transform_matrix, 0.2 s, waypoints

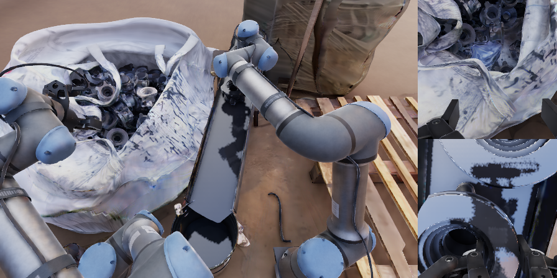R 729 -181 492, 17 -6 -98, -10 -99 4, 36. L 372 406 608, 48 2 -88, 1 -100 -2, 88. Camera -123 -14 1148, 63 0 -78, -2 -100 -2
right matrix: 0.980 -0.098 0.172 0.729 -0.089 -0.994 -0.058 -0.181 0.177 0.042 -0.983 0.492; gripper: 0.036
left matrix: 0.877 0.009 0.481 0.372 -0.002 -1.000 0.021 0.406 0.481 -0.020 -0.877 0.608; gripper: 0.088

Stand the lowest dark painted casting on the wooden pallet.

right matrix: 0.980 -0.108 0.167 0.728 -0.088 -0.989 -0.118 -0.179 0.178 0.101 -0.979 0.502; gripper: 0.000
